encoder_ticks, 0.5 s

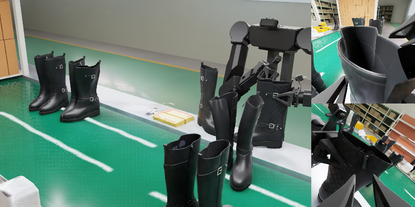R joints -23 -4 59 -118 21 -3 61, 462 149 301, 82 55 -14, 54 -69 48, 29. L joints 24 -51 -21 84 65 -68 -16, 515 224 256, 23 -97 -8, -97 -23 1, 53. Torso joints 61. Base. Camera 2010 830 769, -69 -63 -34, -67 74 0
1790,1997,2720,709,2288,2011,2738,29,2324,1468,1808,3005,2790,1278,1866,53,61,0,0,2048

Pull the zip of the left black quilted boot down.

1749,1969,2730,806,2280,1971,2713,28,2327,1460,1795,3010,2799,1286,1854,12,61,0,0,2048
